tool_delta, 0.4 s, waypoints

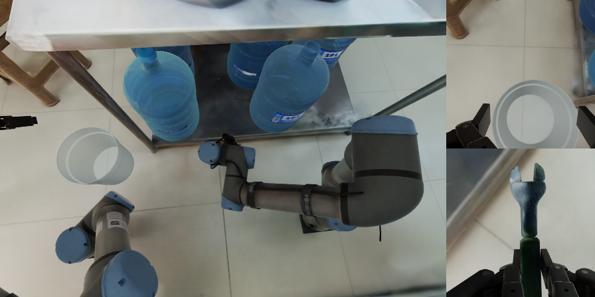R 47 945 239, 21 95 21, 70 0 -72, 22. L -568 567 241, -4 88 47, 99 -1 10, 87. Camera 1089, 5 96 28, 100 -5 0

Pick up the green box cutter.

R450507539528503417478
